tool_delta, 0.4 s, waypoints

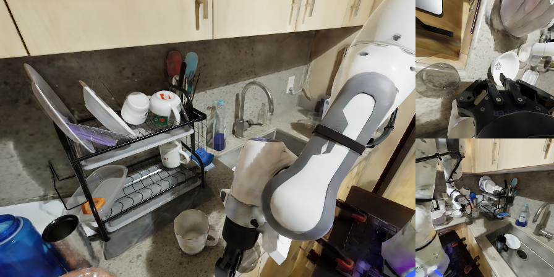R 33 526 225, -24 90 -37, -50 -44 -75, 32. Camera 790, -1 52 86, 100 2 0

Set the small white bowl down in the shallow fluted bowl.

R493505505499499500501
